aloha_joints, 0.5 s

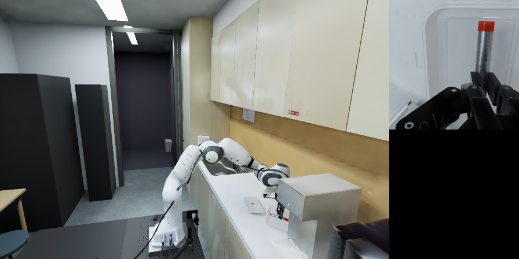R joints -12 29 0 -99 -3 131 38, 664 -144 57, 3 -6 -100, 74 67 -2, 16. Camera -98 -1107 863, 20 96 -21, 98 -21 0
[-0.207, 0.504, 0.007, -1.720, -0.051, 2.281, 0.659, 0.18]

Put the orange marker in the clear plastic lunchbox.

[-0.204, 0.524, 0.004, -1.758, -0.058, 2.370, 0.668, 0.00]
